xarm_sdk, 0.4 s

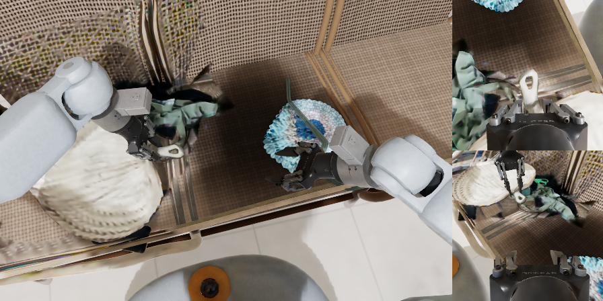R 382 -195 144, 42 55 -72, 78 -62 -1, 61. L 504 40 80, -10 -30 -95, -96 29 1, 33. Camera 79 -11 994, 39 -10 -91, -25 -97 0
right.set_servo_cartesian([382.1, -195.0, 144.1, -179.0, -43.8, 50.8])
right.set_gripper_position(508)
left.set_servo_cartesian([503.9, 40.5, 80.2, 179.3, -18.3, -106.6])
left.set_gripper_position(273)

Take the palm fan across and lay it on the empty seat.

right.set_servo_cartesian([404.2, -169.2, 140.0, -179.9, -40.9, 59.9])
right.set_gripper_position(503)
left.set_servo_cartesian([478.8, -18.5, 87.5, 179.7, -17.9, -116.5])
left.set_gripper_position(0)
